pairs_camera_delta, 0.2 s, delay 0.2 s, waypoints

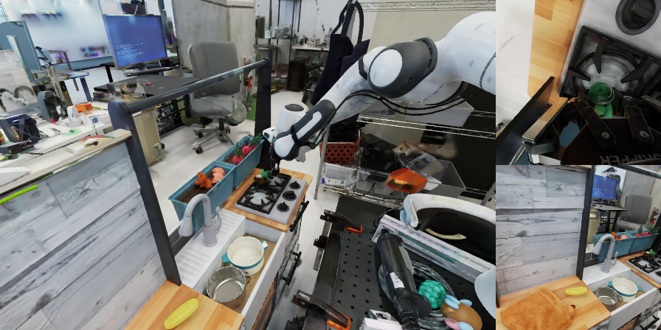R 107 36 1092, -16 69 70, -10 69 -71, 46. Camera 644, 0 -86 -52

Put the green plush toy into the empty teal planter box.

position x=+1 y=-2 z=-2 rotation rx=+0.0 ry=-0.1 rz=-0.1 grip=-46
